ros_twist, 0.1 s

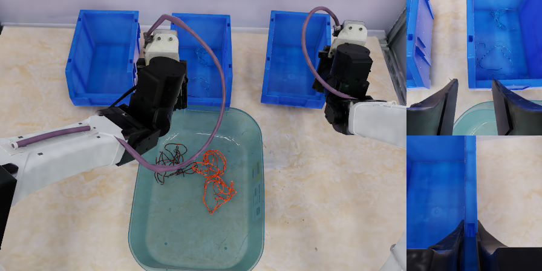R 536 -311 96, 91 -18 -37, -17 -98 4, 11. L 453 62 143, 93 -5 -36, -4 -100 3, 40. Camera -3 4 725, 49 -3 -87, 0 -100 3

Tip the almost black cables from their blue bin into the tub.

right_twist: {linear: {x: 0.000, y: 0.007, z: -0.006}, angular: {x: 0.01, y: -0.01, z: 0.04}}
right_gripper: {position: 0.000}
left_twist: {linear: {x: 0.000, y: 0.000, z: 0.000}, angular: {x: 0.00, y: 0.00, z: 0.00}}
left_gripper: {position: 0.040}
